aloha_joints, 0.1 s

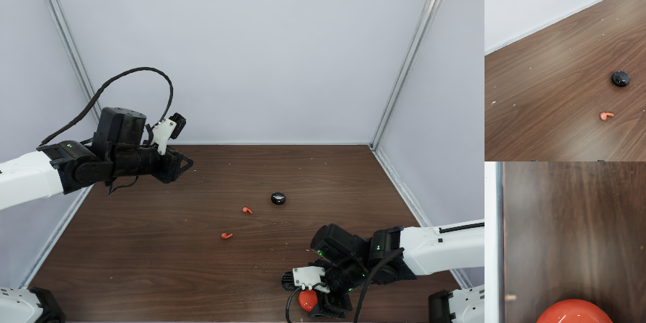R joints 62 75 27 -20 -12 -25, 90 -159 19, 0 43 -90, 100 -1 -1, 66. L joints -39 73 61 -20 -1 0, 315 149 262, 67 -53 -52, -62 -79 -1, 37. Camera -169 2 654, 77 0 -63, 0 -100 0
[-0.677, 1.270, 1.067, -0.341, -0.011, -0.001, 0.39, 1.088, 1.311, 0.480, -0.347, -0.210, -0.429, 0.70]

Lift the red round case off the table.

[-0.677, 1.270, 1.067, -0.341, -0.011, -0.001, 0.41, 1.091, 1.318, 0.480, -0.343, -0.195, -0.431, 0.70]
